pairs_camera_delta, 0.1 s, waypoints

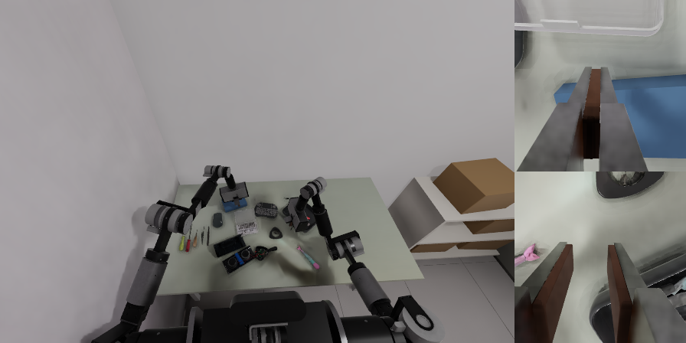R 181 289 1129, -9 68 73, -21 -73 65, 18. L -107 191 1255, 13 64 76, -97 24 -4, 0. Camera 1152, 0 -67 -74

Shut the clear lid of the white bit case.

R: position x=+0 y=+0 z=+0 rotation rx=+0.1 ry=+0.0 rz=+0.0 grip=+1 | L: position x=+0 y=+30 z=+28 rotation rx=-0.1 ry=+0.1 rz=+0.6
